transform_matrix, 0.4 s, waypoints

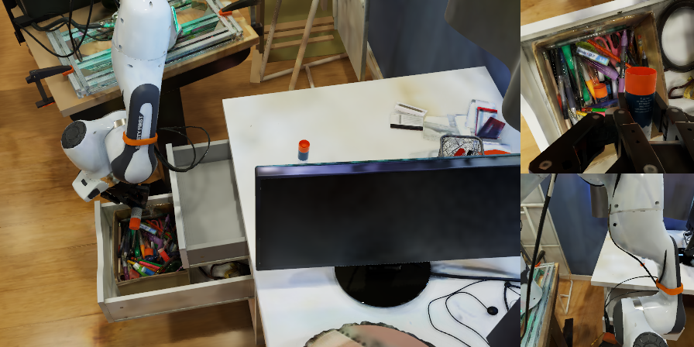R 370 -230 -152, 5 25 -97, 55 80 24, 26. Camera 1294 -366 1205, -51 28 -81, 48 88 0
matrix: -0.836 0.546 0.049 0.370 0.539 0.804 0.250 -0.230 0.097 0.235 -0.967 -0.152; gripper: 0.026

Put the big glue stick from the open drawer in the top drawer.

matrix: -0.916 0.392 0.085 0.411 0.400 0.877 0.265 -0.187 0.029 0.277 -0.960 -0.018; gripper: 0.000
